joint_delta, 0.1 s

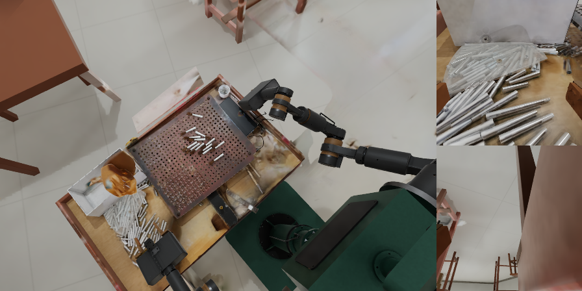R joints 142 -108 62 72 -4 -99 30, 606 -206 21, 50 2 -87, -4 100 0, 72. L joints -67 -87 119 -152 33 64 -16, 436 428 76, 93 1 -36, 0 -100 -3, 72. Camera 316 202 1016, 20 -17 -96, -65 -76 0

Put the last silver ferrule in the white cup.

R506508505498510502492499 L495499503498502507501500
